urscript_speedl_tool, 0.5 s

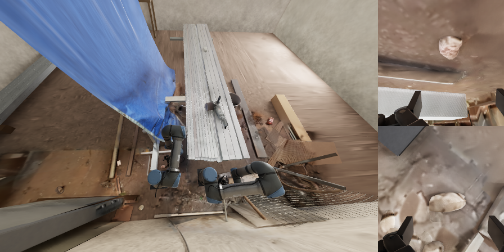R 402 1472 78, -19 96 20, 71 0 70, 88. L -256 1459 307, -66 67 -33, 44 -1 -90, 88. Camera 1564, 3 86 52, 100 -4 0

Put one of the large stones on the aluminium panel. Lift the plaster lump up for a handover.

speedl(in_tool([0.000, 0.001, 0.013, 0.00, 0.00, 0.00]), a=5) # right
rq_move(0) # right
speedl(in_tool([0.010, -0.003, 0.015, -0.01, 0.00, 0.01]), a=5) # left
rq_move(0) # left
